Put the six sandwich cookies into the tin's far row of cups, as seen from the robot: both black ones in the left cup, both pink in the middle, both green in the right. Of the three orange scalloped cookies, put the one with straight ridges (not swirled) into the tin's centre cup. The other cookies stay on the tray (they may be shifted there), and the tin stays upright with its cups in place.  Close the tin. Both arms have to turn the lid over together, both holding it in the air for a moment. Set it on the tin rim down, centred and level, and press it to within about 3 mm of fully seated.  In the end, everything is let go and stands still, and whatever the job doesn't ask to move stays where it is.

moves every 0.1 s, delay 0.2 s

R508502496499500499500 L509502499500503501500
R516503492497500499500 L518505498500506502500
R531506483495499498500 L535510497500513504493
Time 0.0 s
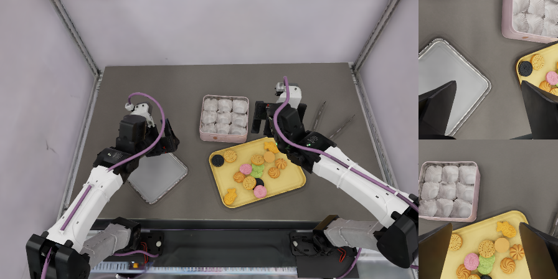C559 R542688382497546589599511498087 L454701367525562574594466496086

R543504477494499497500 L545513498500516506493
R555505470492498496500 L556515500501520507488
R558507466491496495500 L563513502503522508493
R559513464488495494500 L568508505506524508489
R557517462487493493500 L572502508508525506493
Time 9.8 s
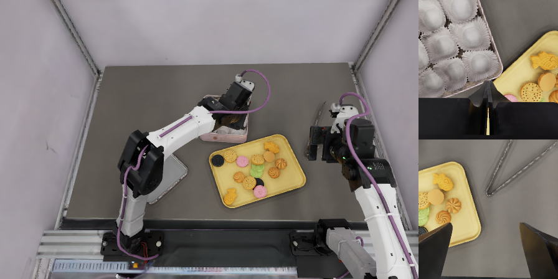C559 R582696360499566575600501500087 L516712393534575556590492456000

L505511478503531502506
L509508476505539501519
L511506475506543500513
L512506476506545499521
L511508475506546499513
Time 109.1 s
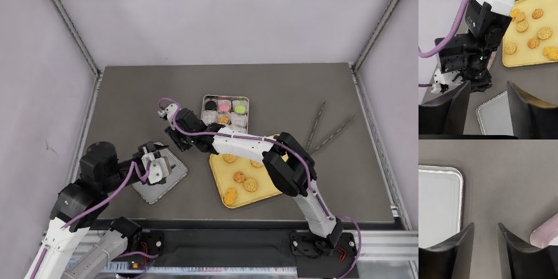C559 R461727383444566551567500574029 L469665339583529548527553420047

R492503497503508505500 L528471475521535505500
R498503503502508503500 L523477476518531504500
R501504504501506501500 L516485479513523503500
R502506503500505500500 L511490481509518502500
R502506502500505500500 L506495486505512502500
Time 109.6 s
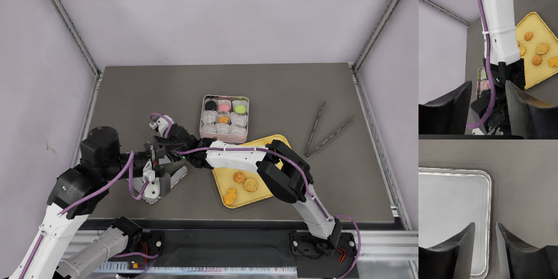C559 R455727376442561554569501573028 L480653334595525520494574433045

R502507501500505500500 L503497489502508501500
R502506501500504500500 L502499491500505501500
R502507501 L502500492499504500500
R501507500 L501500493499504500500
R500506499 L501499494499503500500
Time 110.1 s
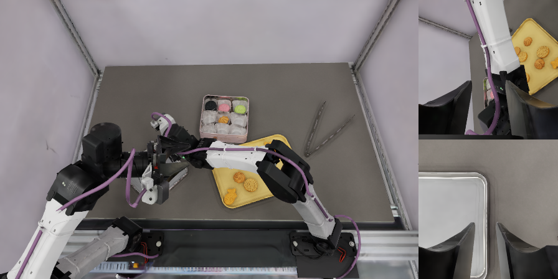C559 R455727377444560557571501570028 L482651332596526512487578439045

R500504499 L500499495
R500502499 L501499496
hold
hold
hold
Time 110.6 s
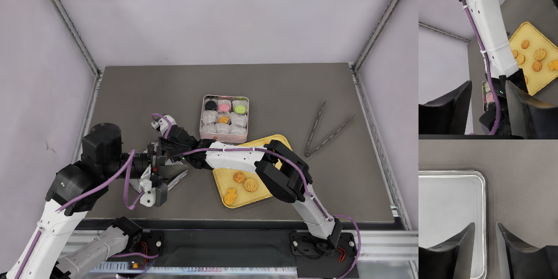C559 R456729378445560557572501569028 L482651330596526509485578439045

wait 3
R500508499
R500515499
R500520499
R499519500
R498515500
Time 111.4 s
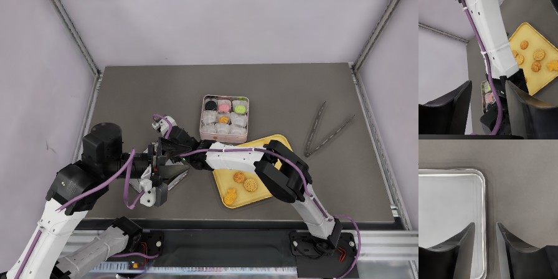C559 R456731377445561557572501569028 L482651330596526509485578439045

R498509501
R497506501
R498507501
R498509501
R499511501
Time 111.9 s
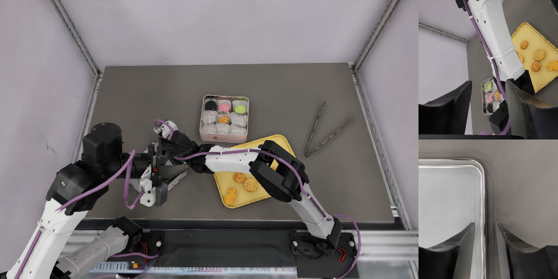C559 R456737377445561557572500569028 L482651330596526509485578439045

R499508501
R499504501
hold
hold
hold
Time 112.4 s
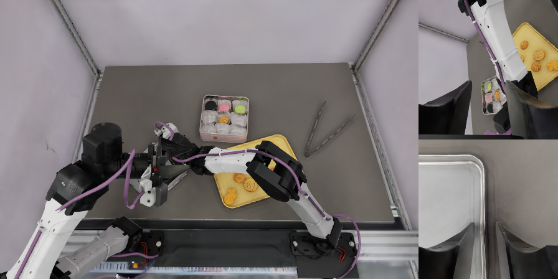C559 R456740377445561557572500569028 L482651330596526509485578439045

hold
R500500500500499500472
R500501500500499500472
R500501500500500500483
hold
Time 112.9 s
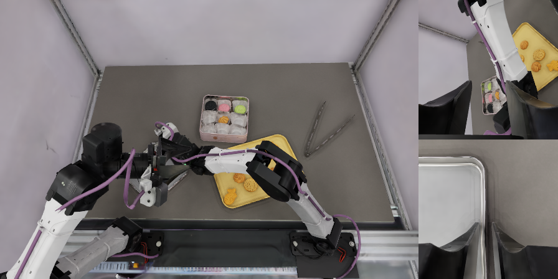C559 R456739377445560557572501569010 L482651330596526509485578439045

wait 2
R501489500
R501477500
R510462498497500501499
R520448497494499501499
R540439493488499503499
R555432491484499507499
R567435489480500509499 L493502495
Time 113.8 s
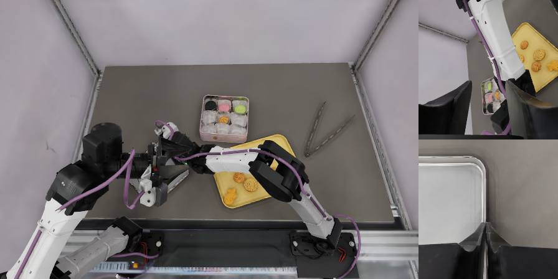C559 R458737376445564554571501570002 L482651330596526509485578439045

R569442486477500510499 L486505489
R567452478475499510499 L474511478
R566460471473497509499 L465519469
R567465466472496509499 L480537477496503502500
R567465465472496509499 L501551486494506502500
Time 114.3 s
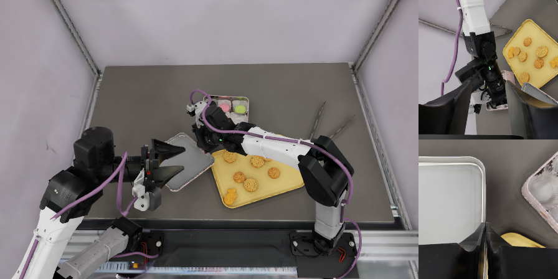C559 R484719376442570542573521565002 L477650328596524513488581442045

R564467463473496509499 L523551496493509501500
R561469461474495509499 L528542511495505500500
R547475462478494508499 L524523522
R536480463481493506499 L519515525499495498500
R519484468487492505499 L511510521499495499500
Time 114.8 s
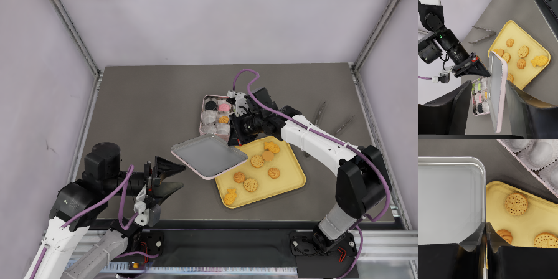C559 R510710370437574524572544553002 L479665324596527504481578441045

R508486473491493504499 L506509513498496499500
R501484479495494505499 L502508507497497500500
R500484485497496505499 L501510504496498500500
R500483488498496504499 L500511502496498501500
R501484489499497504499 L500512501495499501500
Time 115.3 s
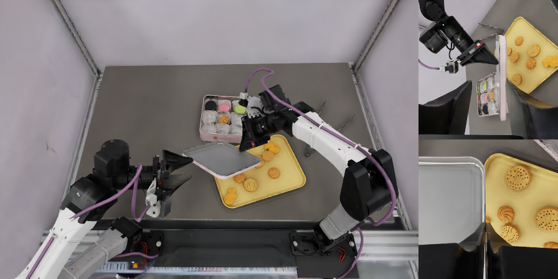C559 R517709365435575512570552549002 L482665330597525509485581443045

R501485491499498504499 L500510500496499501500
R500486495500499503499 L500505500
R499492498
R498497501
R498499503
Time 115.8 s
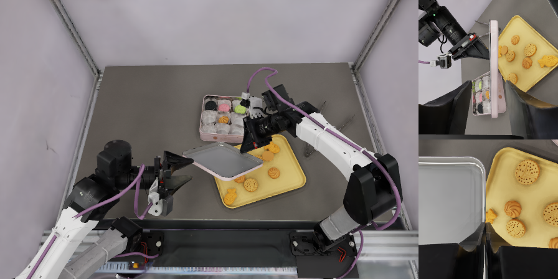C559 R517706361432573509566555550002 L482668330596526509485578439045

R499500503
R499502502
R499503501
R499503501
R499503501
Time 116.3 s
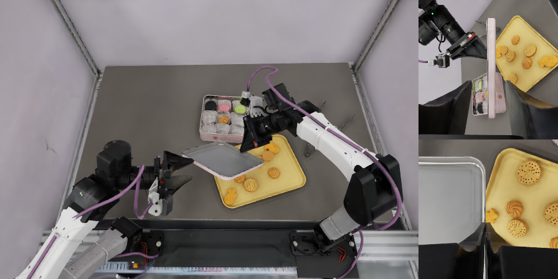C559 R517704361432573509566556550002 L482668330596525509485578439045

R499503501
R500503501
R500503502
R500503502 L505505503
R500502501 L510510506
L514513509
L513511512
L512507513
L510505512
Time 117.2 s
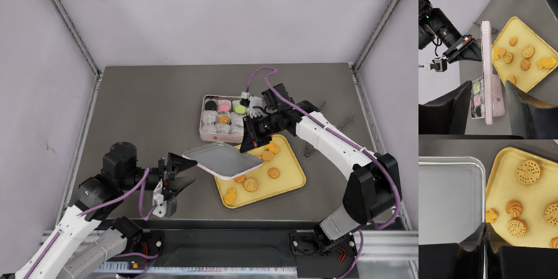C559 R517705361432573508566556550002 L485671330596526507483578440045

L508503509
L507503508
L507503508
L508504507
L507504507
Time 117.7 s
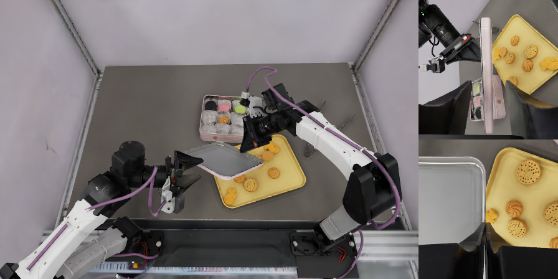C559 R517705361432573508566556550002 L488674333596526508484578440045

L505503505
L502501504
L501499503
L501499502
L501499502
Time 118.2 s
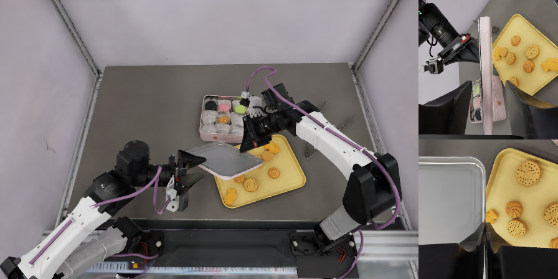C559 R517705362432573509566556550002 L490675335596526509484578440045

L501500502
hold
hold
hold
hold
hold
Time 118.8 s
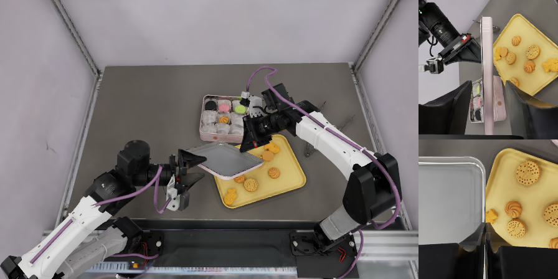C559 R517705362432573509566555550002 L490676335596526509485578439045

L500499500500500500460
L500499500500500500460
L500499500500500500468
L500499500500500500486
L500499500500500500486
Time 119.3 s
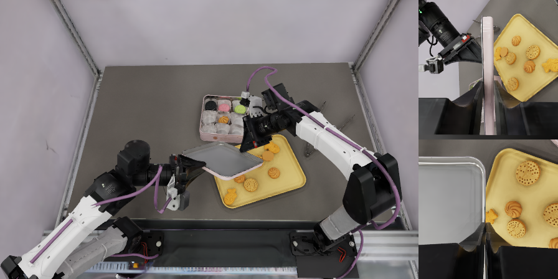C559 R517705362432573509566555550002 L490676335596526509485578439014

L500499500500500500486
R500502498498500501499 L500498501497500501490
R499503497495500502499 L500496502494500502490
R498507494488499504499 L501493505488500503490
R497511490481499505499 L502490506481501505490
R494516484473499507499 L502488510474501506490
R492517479467498509499 L502486511469501507490
R492514476465498509499 L501485512467501507490
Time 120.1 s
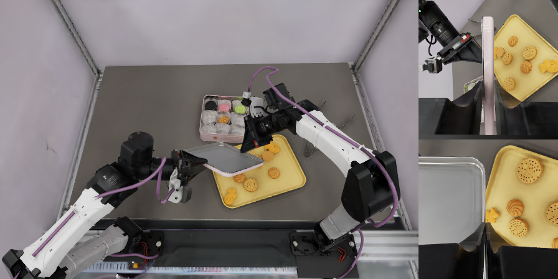C559 R517707361431572504565561545002 L492674338595530506482571432014

R492512473463499510499 L501485511466500506490
R492507472465499509499 L500488509468500506490
R491502472466499510498 L499490507471500505490
R492499475471499508498 L498491503477500504490
R494497479476499507498 L497494501482500502490
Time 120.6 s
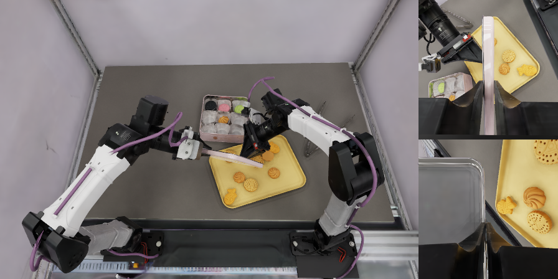C559 R516714355425563480560578521003 L494672346591540492476537410014

R495495483482499505498 L497495497488500500490
R497494486486500504498 L496495494492500499490
R497494488488500504498 L496495494494501499490
R497494489489500504498 L496496494495501499490
R497494489489500504498 L497496494495501499490
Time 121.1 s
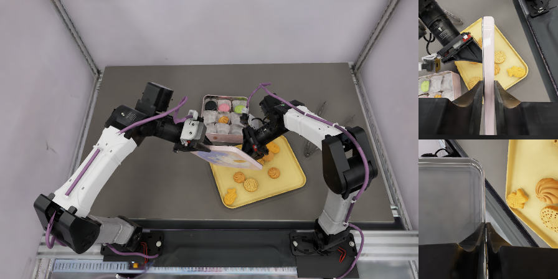C559 R515715352423557471557582510003 L495671349590542487476522406014

R498496490489500503498 L497498493496501499490
R498497491491500502499 L498499494497501500490
R498497492492500502499 L499499494
R499497495495500501499 L500499495
R499498496 L500500496
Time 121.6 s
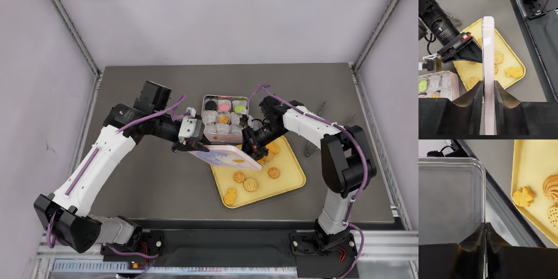C559 R514714350421553468555584505002 L494670349590541486476520405014

R499499498 L500501497
L500501498
L501501498
hold
hold
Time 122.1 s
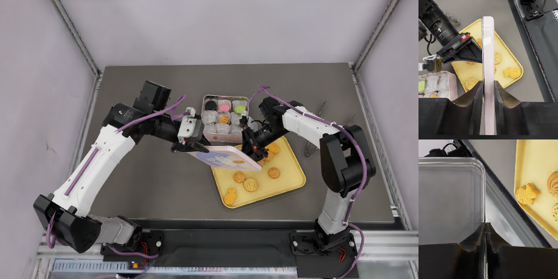C559 R514713349421552467554584502002 L494670348590541485476519405014

hold
R500499500500500501525
R500499500500500501525
R500500500501500500521
R502504502502500498500 L501499503
R503506502503499497500 L502498504
R503506502503499497500 L502498504
R502505502503500497500 L502498504
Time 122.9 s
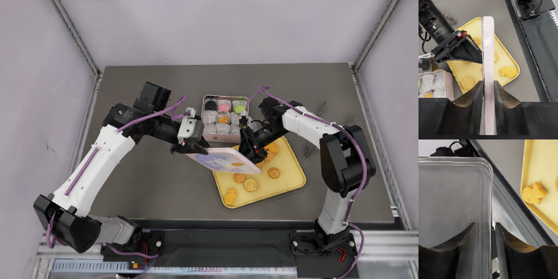C559 R513712348419548465552586499026 L493670347590542484476516404014

R512499506503500497500 L502498504
R522493510503500497500 L501499503
R537484514503499498500 L500499502
R549477519503499499500
R559480512506505492500
R563484502509511484500
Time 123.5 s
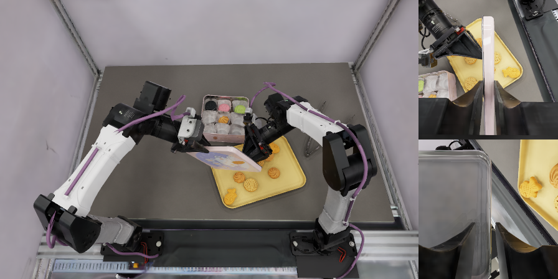C559 R518709351420550467552585500026 L494670348590541485476518405014

R567488491512516477500
R569487487517519472500
R572490488518523470500 L500495509495496498490
R573497490516526468500 L500490518490493497490
R574502493515527468500 L500486534481487494490
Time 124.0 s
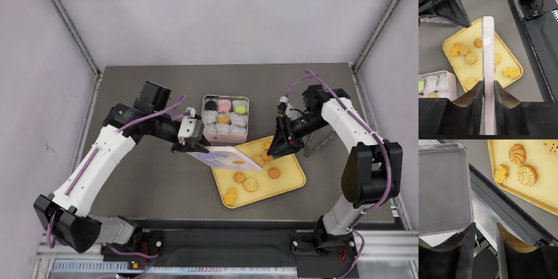C559 R542702354426566489566575501026 L494670348590541485476518405014

R574503494514528467500 L499481548475482491490
R575502496515528467500 L498483556470479489490
R577500497516528467500 L498486557468478487490
R579499498517528467500 L499493556467478486490
R580498499517529467500 L499500557467477485490
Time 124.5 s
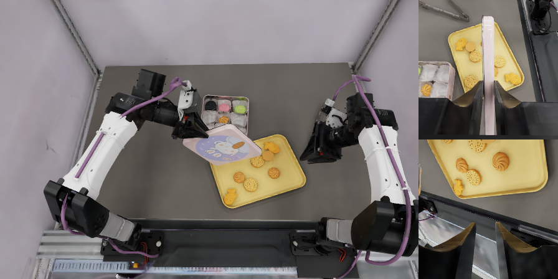C559 R568700350455586524586549488026 L492670362594533494495495400014

R580497499518528467500 L499510555465477485490
R581495500518528466500 L498516557464477485490
R582492501519528466500 L498517558465476486490
R584490502519527465500 L497517558467475486490
R577487503517524467500 L496518558468474486490
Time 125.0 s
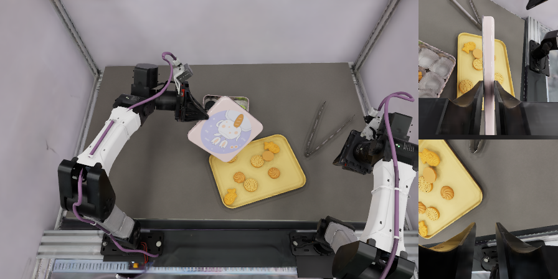C559 R594700346498587549590523463026 L491677380597521510519454413014

R570485504516521470500 L494520559468473487490
R555484506513515475500 L493523560468471487490
R544484506511512480500 L492524559468470488490
R532485507508508484500 L493524555469471488490
R524486506506505488500 L493523553471472489490
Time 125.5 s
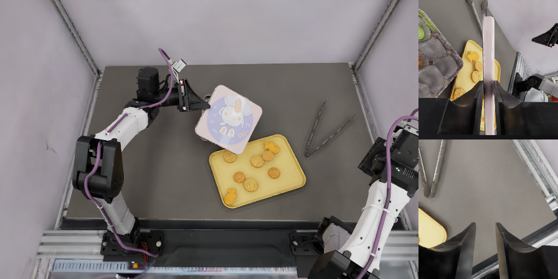C559 R614700345534574558582507443026 L490690396595516528530420447014

R519488505505504490500 L492517545476475491490
R517489503504504491500 L492512539481478492490
R515489503504504492500 L492501530490483494490
R515490502503504492500 L492495524497488496490
R513491502503503493500 L493493519500491498490
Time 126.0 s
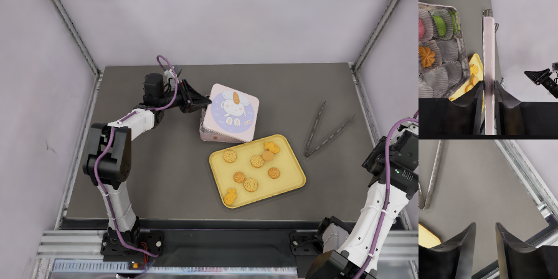C559 R618698346539570559581505441026 L490701407587521544530406485014

R510493502502502495500 L493493516502493499490
R506496502502501497500 L493494516502493499490
R502498501 L493494515502494499490
L494495514502494499490
L495495511502496500490
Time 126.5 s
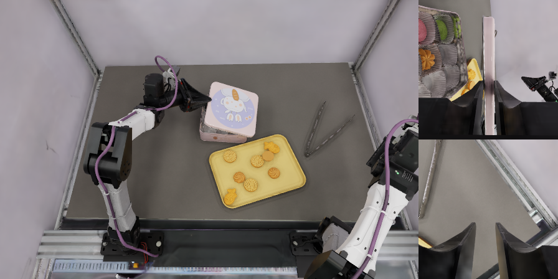C559 R622696346546566560579501439026 L490701409586521547529405490014

L498495507502498500490
L500495503
L501497500
hold
L500501498
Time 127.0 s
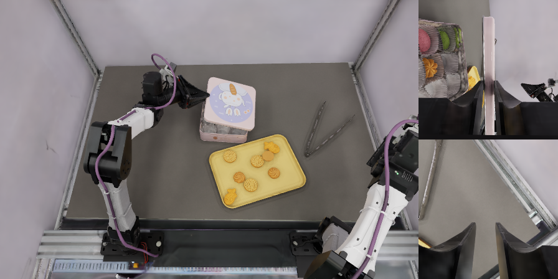C559 R622696347546565560579501439026 L488699413583520552529405490014

L500501498
L500501498
L500501498
hold
L500501498
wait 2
L500512500
L499522501500501499490
L498531502500501498490
L497536501
L497533500499502498490
L499523499500502497490
L500515499501502497490
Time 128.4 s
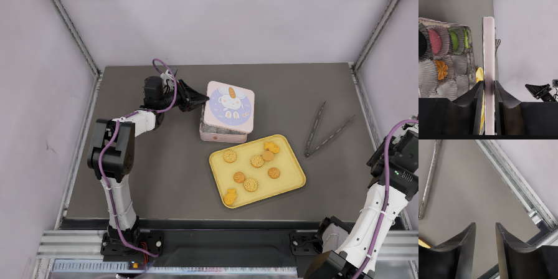C559 R622696346546566560579501439026 L488708414583520551529405490014

L500512497501502497490
L500512497
L499514497
L499515497
L499516496
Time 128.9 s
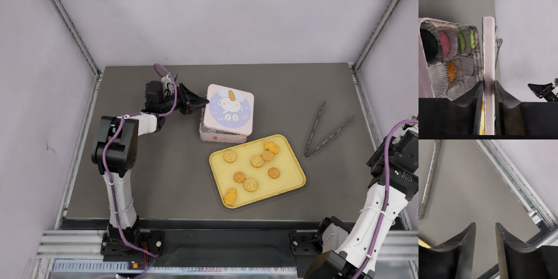C559 R622696346546566560579501439026 L488712415584517551527404488014

L499513496
L499511495
L499508495
L499507495
L500508495
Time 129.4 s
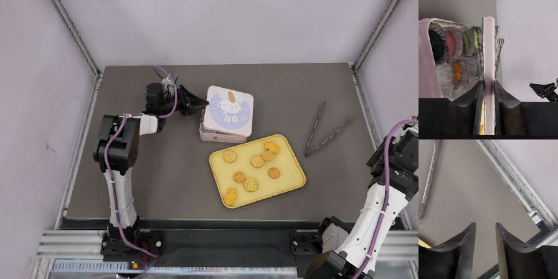C559 R622696346546566560579501439026 L487715415585517551526404488014

L500508495
L500507496
L500505498
hold
hold
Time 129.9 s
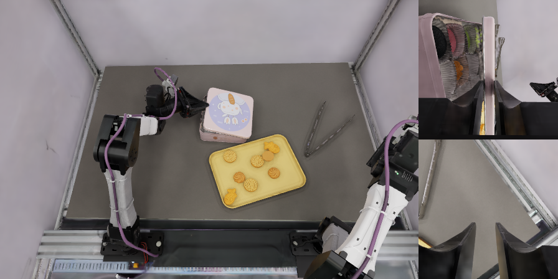C559 R622696346546566560579501439026 L487716414585517550526404489014

hold
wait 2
L494501501500500499490
L489503502
L488505505499500497490
L490506507499500497490
